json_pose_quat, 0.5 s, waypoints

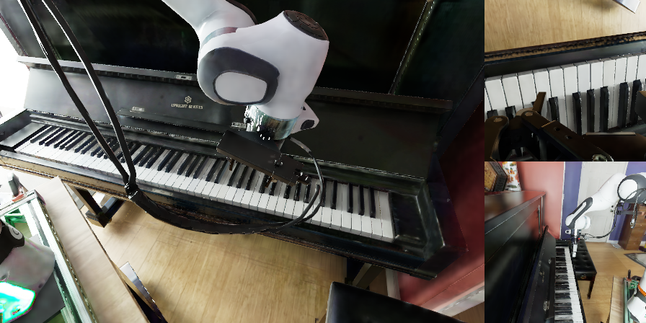R 483 -209 117, -11 23 -97, -38 89 26, 88. Camera 219 -488 553, 47 53 -71, 72 -69 -5
{"arm": {"position": [0.483, -0.209, 0.117], "rotation": [0.030, 0.198, -0.972, -0.125], "gripper": 0.088}}

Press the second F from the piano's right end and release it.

{"arm": {"position": [0.498, -0.232, 0.074], "rotation": [0.028, 0.231, -0.964, -0.127]}}
